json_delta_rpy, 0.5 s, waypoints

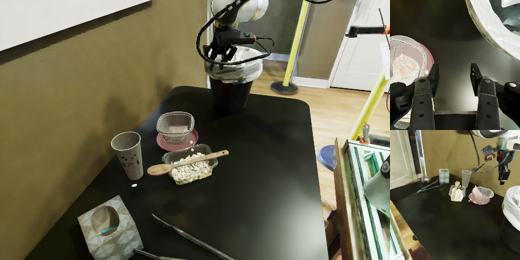R 626 -297 291, 20 -7 -98, -77 -63 -12, 44. Camera 356 563 654, 32 -73 -61, -93 -38 -4

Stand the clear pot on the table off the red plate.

{"arm": {"position": {"x": 40.3, "y": 123.5, "z": -117.7}, "rotation": {"roll": 11.4, "pitch": 1.4, "yaw": -14.7}}}
